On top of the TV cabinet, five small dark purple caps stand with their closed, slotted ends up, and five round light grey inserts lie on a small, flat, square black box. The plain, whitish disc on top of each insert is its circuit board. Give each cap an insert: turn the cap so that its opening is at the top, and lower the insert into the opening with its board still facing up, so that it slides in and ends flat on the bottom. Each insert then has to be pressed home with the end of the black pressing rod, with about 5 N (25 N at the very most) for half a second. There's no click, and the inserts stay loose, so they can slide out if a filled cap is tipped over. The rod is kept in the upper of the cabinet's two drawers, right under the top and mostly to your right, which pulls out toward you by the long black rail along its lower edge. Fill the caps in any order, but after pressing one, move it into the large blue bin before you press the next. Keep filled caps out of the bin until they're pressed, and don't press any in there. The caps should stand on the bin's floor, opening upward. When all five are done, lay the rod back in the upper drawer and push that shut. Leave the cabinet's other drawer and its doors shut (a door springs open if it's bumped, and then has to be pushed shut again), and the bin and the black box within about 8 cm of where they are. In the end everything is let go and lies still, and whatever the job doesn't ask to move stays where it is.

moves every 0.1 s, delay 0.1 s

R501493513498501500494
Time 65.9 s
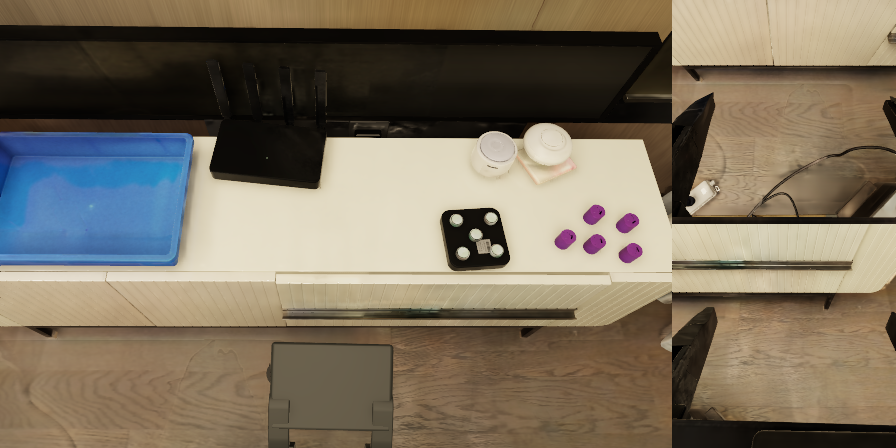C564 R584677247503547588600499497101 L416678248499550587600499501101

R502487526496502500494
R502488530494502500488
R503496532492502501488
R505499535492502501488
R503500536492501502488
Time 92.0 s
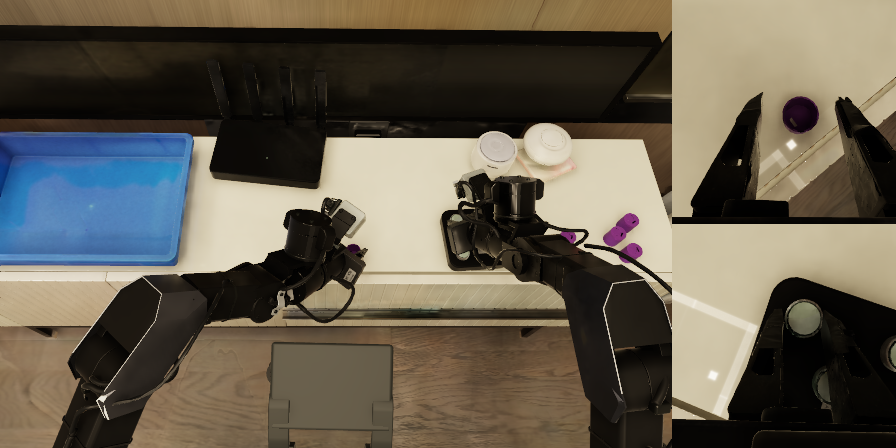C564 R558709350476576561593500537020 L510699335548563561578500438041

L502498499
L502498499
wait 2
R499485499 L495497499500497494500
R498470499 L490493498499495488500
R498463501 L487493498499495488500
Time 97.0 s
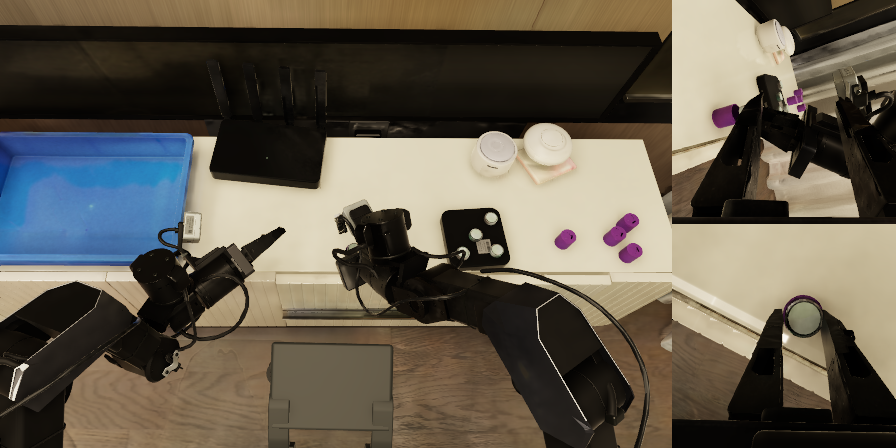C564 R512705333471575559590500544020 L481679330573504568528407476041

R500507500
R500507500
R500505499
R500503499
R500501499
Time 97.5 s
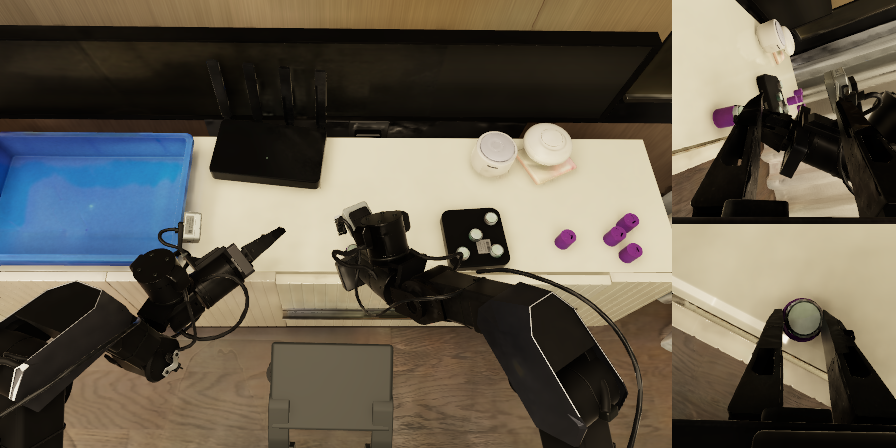C564 R511707334471575559590500544020 L481679330573504568528407476041

hold
hold
R500501499500499499515
R501501499500499499515
R500501499499500500510
hold
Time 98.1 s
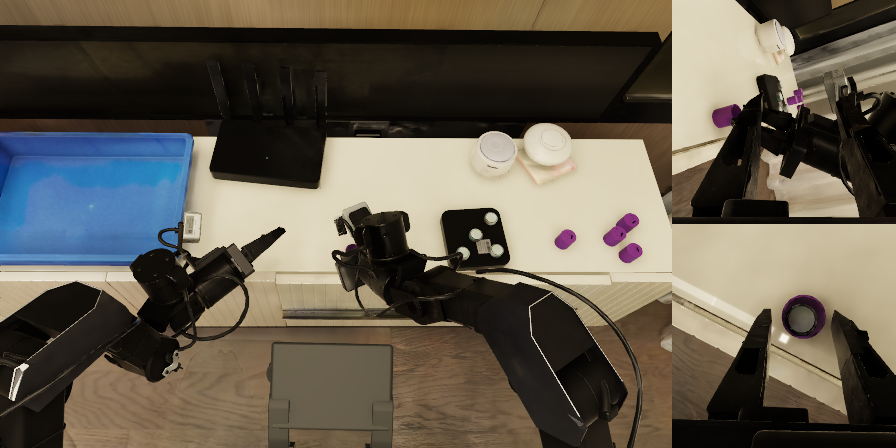C564 R511707334471575559590500544034 L481679330573504568528407476041

hold
hold
R503479501
R506458501
R520459506502503501508
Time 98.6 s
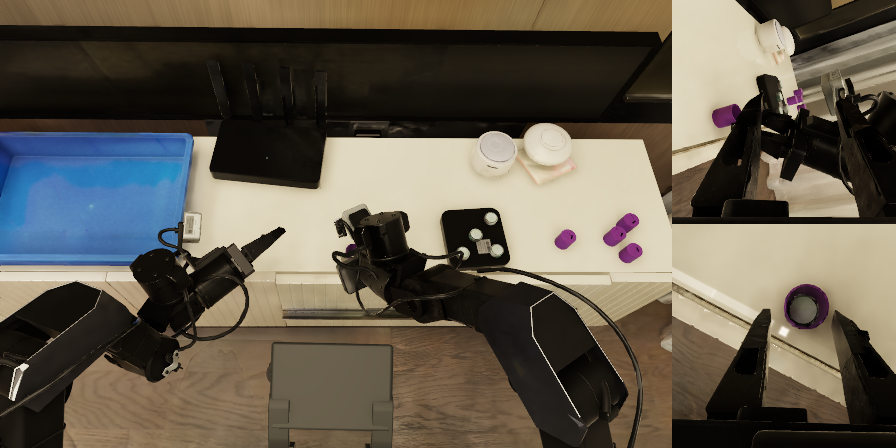C564 R512706332472578556589500545034 L481679330573504568528407476041

R531467510504505502508
R538484507501506500505
R540493505500506500500
R540494505500506500500
R543495506501507500500
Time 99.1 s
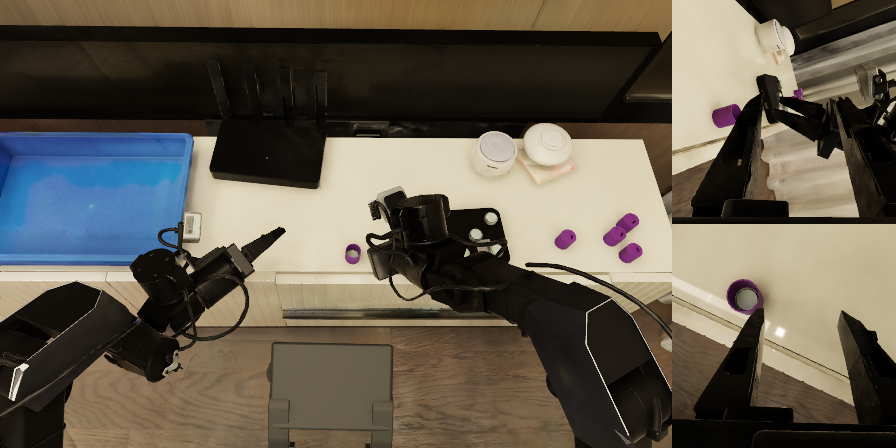C564 R526697334475577558592500540042 L481679330573504568528407476041

R531493506502505500500
R531494505501505500500
R534495504500505501500
R542496505501506500500
R532495505501505500500
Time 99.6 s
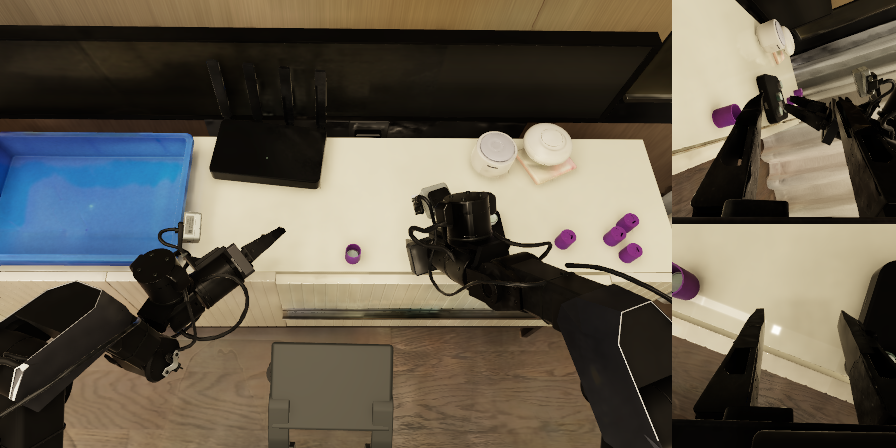C564 R541697336479577560594500533042 L481679330573504568528407476041

R531495505501505500500
R534496505501505500500
R542497505501506499500
R531496504501504499500
R530496504501505499500
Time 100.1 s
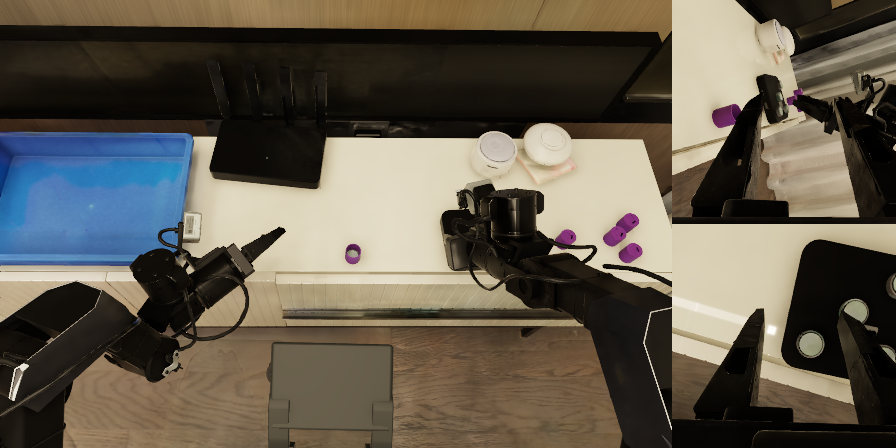C564 R557696338484577561597500526042 L481679330573504568528407476041

R533496504501505500500
R541497504501506500500
R532497504501504499500
R531497504501504499500
R534497504501505500500
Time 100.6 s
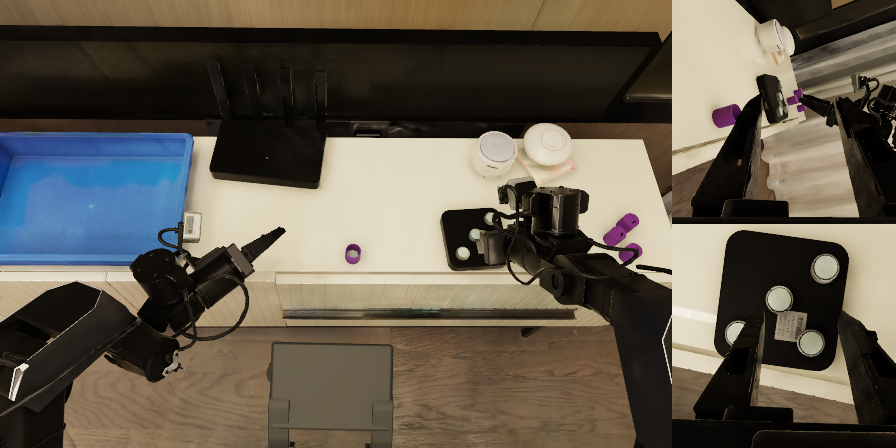C564 R571696339488577563598500519042 L481679330573504568528407476041

R542497504501506499500
R531498504501504499500
R530498504501504499500
R534498505501505500500
R542499505500506499500
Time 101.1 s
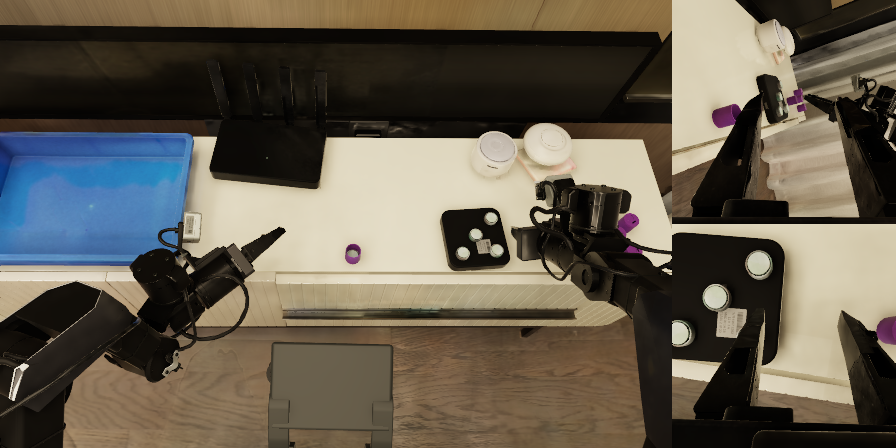C564 R586695341492576564599500513042 L481679330573504568528407476041

R531500503500504499500
R529502503500504500500
R528503503500504500500
R530503503500505499500
R525503502500504500500
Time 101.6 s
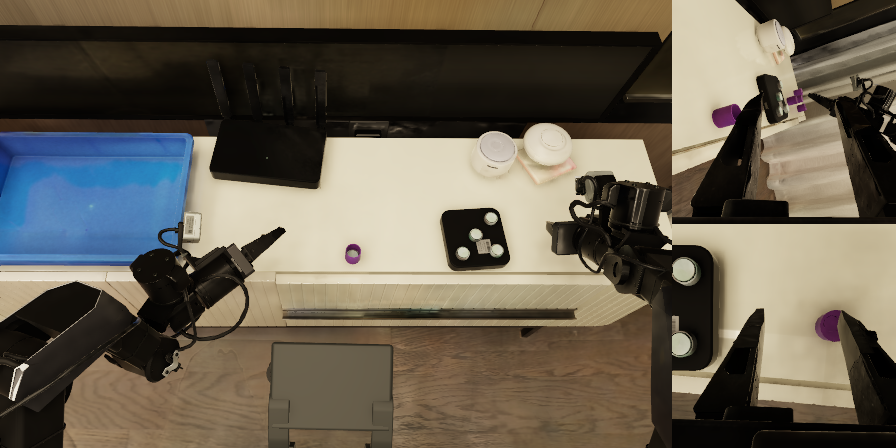C564 R600695342496576565600500506042 L481679330573504568528407476041

R516503501
R510507500
R505510500
R503510501
R502510500
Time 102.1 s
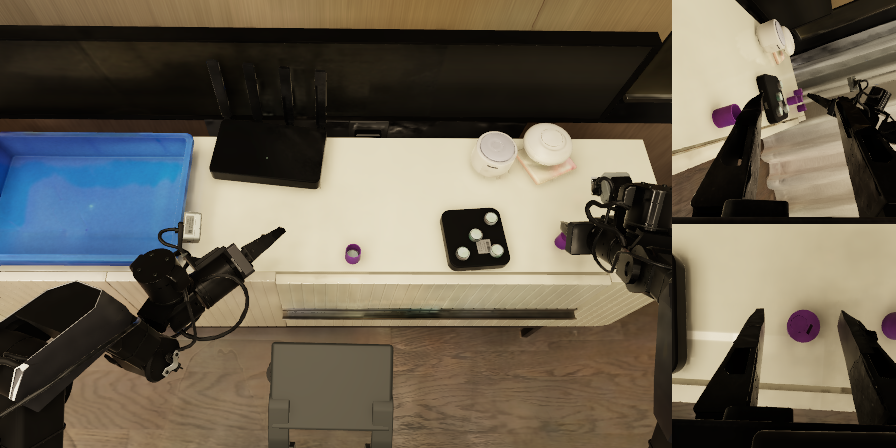C564 R606697343498575566600499504042 L481679330573504568528407476041

R502510500
R502509500
R502509499
R502507499
R501504500
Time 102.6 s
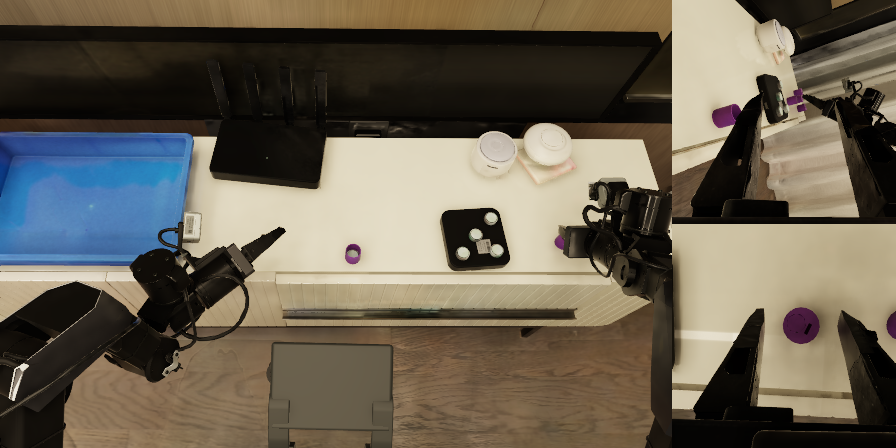C564 R607701343498576565600500504042 L481679330573504568528407476041

hold
hold
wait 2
R500506500
R500511500
R500514499
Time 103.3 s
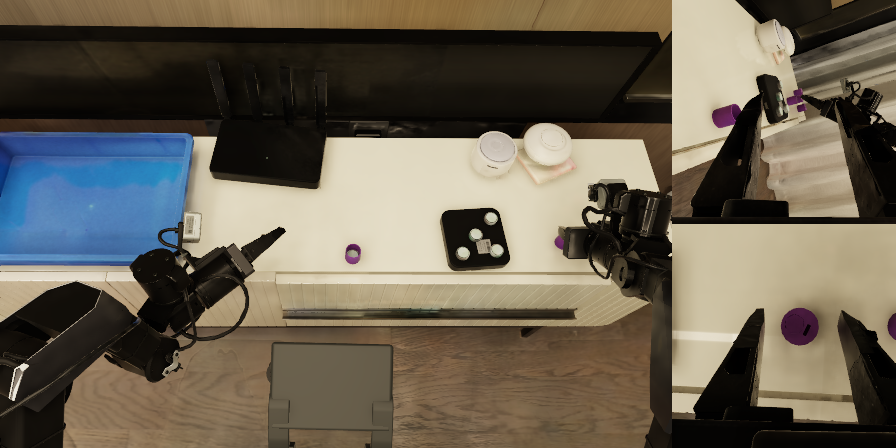C564 R607702343498575566600500504042 L481679330573504568528407476041

R500514499
R500511499
R499508499
R499508499
R499508500
